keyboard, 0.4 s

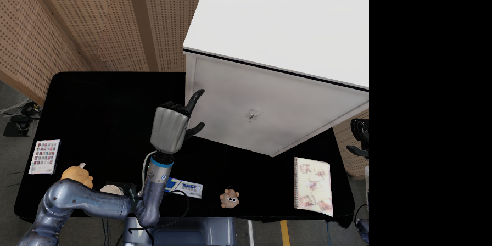R 392 419 159, -85 -52 4, 29 -41 87, 89, tips -12 81 134, -18 155 142, -21 85 84, -35 80 71, -51 87 61. L 43 463 225, 72 33 60, -5 -85 53, 88, tips -18 84 133, -12 158 137, 6 84 83, 22 84 71, 39 90 64. Camera 886, 0 93 38, 100 -1 0

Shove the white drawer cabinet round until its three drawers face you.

R> a13 w3 z6 L> d2 f1 w14 z7
